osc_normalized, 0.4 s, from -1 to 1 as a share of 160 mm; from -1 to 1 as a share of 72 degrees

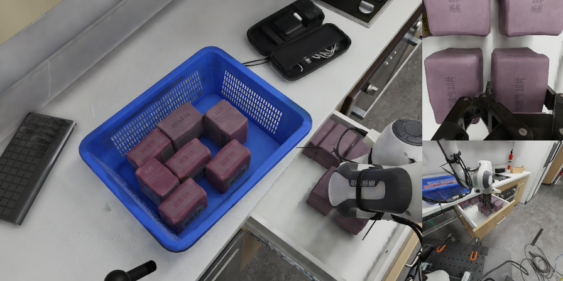R 493 -114 -90, -4 -1 -100, -62 -79 3, 64. Camera 146 204 851, 49 5 -87, 3 -100 -4

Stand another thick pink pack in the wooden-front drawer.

[0.180, 0.233, 0.003, 0.001, -0.002, -0.002, 0.42]
